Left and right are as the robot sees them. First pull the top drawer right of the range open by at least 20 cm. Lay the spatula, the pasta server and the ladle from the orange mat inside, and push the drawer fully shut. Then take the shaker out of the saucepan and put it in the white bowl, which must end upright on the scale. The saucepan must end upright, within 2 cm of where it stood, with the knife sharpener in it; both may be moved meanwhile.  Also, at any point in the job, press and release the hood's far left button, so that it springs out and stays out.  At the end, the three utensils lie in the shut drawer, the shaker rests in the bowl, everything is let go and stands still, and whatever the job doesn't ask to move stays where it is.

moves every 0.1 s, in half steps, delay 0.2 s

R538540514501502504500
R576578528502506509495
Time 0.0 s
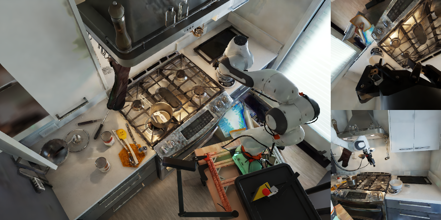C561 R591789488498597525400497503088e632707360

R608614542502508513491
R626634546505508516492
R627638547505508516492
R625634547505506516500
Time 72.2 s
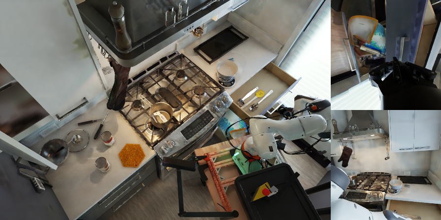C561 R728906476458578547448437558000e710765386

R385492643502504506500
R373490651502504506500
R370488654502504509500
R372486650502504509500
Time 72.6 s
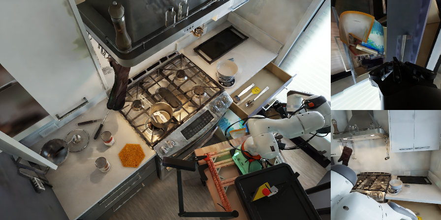C561 R718907489460578547447438558000e708767394

R379486645502504509500
R383488641500504507500
R387490639500504507500
R390490637500504507500
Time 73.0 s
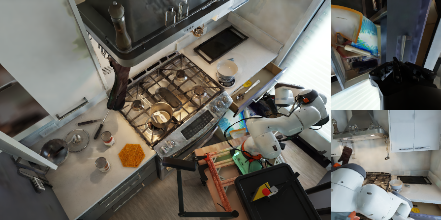C561 R703907505460578548447438557000e705769404

R391490636500504507500
R410490617500504507500
R426490598500504507500
R444492576500506507500
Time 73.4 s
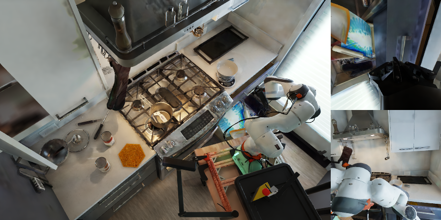C561 R687907524459578547446438557000e697772417

R460494560500506507500
R470500550499506506500
R472506543499506506500
R478508534499506506500
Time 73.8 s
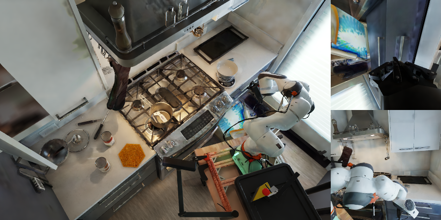C561 R679905533458578548447437557000e693774423

R483508528498506504500
R487508522498506504500
R487508520498506504500
R489508518498504504500
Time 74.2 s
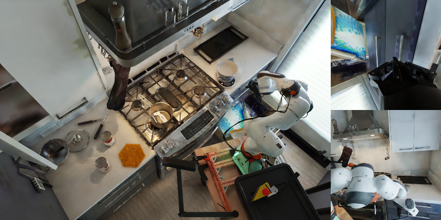C561 R677905536458577548447436556000e691775425

R489508518498504504500
R488506517
R488504514
R488502511
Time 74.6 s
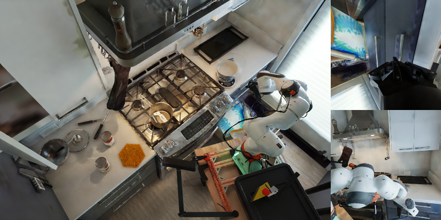C561 R677905537459577549449436558000e691776426

R487500510
R487498510
R487498510
R489494506
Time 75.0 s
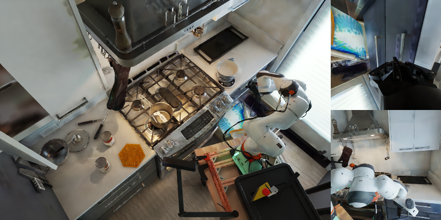C561 R677906537459577548449437558000e690776426

R491492504
R492490503
R492490503
R492490503
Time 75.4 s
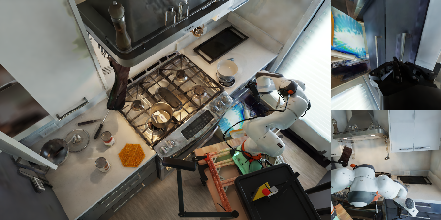C561 R677907538459578548449437559000e690776427

R492490503
R492490503
R492490503
R492490503
R501492494
R510494483
R526492458
R543490433
R542454406496496498500
R535422379492492493500
R502374379485486486500
R473338386480482480500
R447318392474482475500
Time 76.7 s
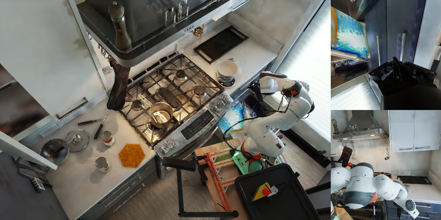C561 R681902533459577549450437559000e691771423

R437314392470484473500
R426326390466484468500
R425340389464486465500
R411364394468482467500
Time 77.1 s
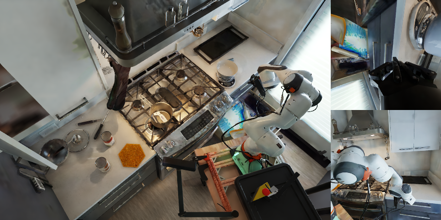C561 R670877529461583540441444558000e680746420

R402384401474478472500
R390416412481474477500
R386442423484472479500
R382464435486472481500
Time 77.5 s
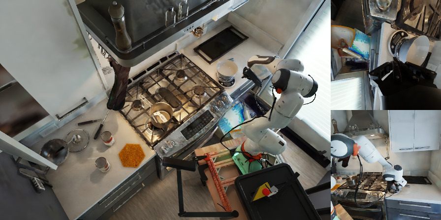C561 R651856525466590528430456557000e660727415

R375476446487472482500
R372482455488472484500
R373482463490472483500
R374480471491472484500
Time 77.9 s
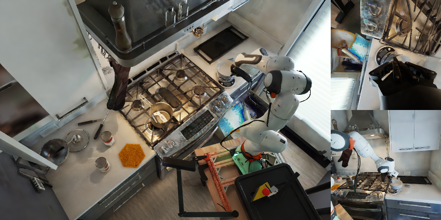C561 R621845520468593517419463546000e645720411

R374476481491474484500
R375476486491474484500
R376478490492472486500
R374482489492472486500
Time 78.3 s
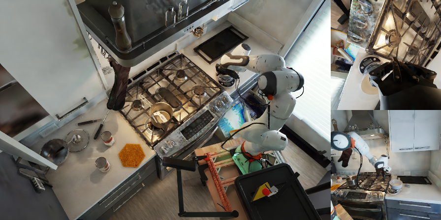C561 R593839518470595509411468534000e637719412

R375490486490470487500
R375496476490470487500
R377500469490470487500
R381504454494468485500
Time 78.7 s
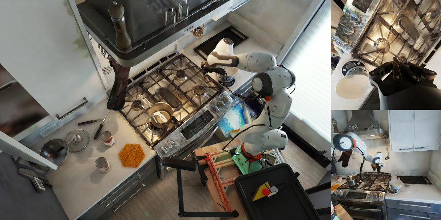C561 R566832514473596502406473521000e629721414

R387504442496466485500
R395508426501464484500
R404508414505464484500
R417512402507464482500
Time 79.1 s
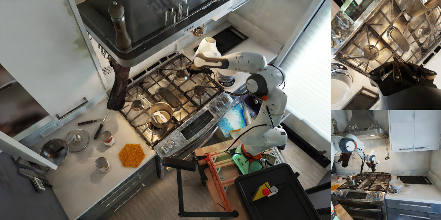C561 R539829504476597495403476504000e621723416

R427514392508464481500
R440514383508464481500
R450516375510466483500
R459516371511466482500
